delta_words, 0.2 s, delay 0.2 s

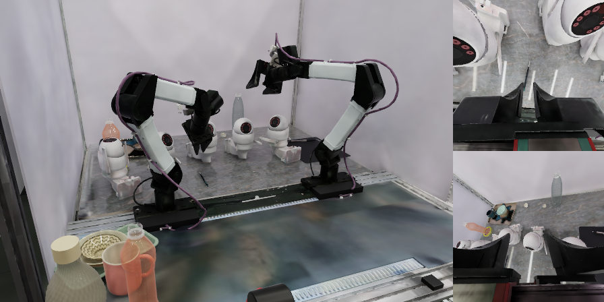R 130 267 1401, -58 28 77, 80 36 47, 86. L -103 454 1177, -22 76 61, 85 -16 50, 22. Camera 584, 0 37 93, 100 0 0

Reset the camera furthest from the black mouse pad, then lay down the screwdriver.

R right 0 L right 36 down 72 near 23 tipaway 12 cw 11 tipleft 12 open 14
